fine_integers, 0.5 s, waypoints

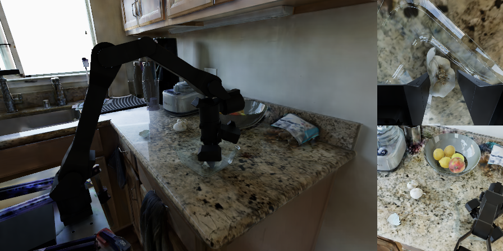R 381 -73 27, 8 -1 -100, -70 -72 -5, 39. Camera 17 -476 360, 53 77 -36, 82 -58 -3
38101,-7311,2695,-28871,11772,-1264,3906

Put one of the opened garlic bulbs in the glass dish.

38126,-7175,6508,-28933,11748,-1240,3847
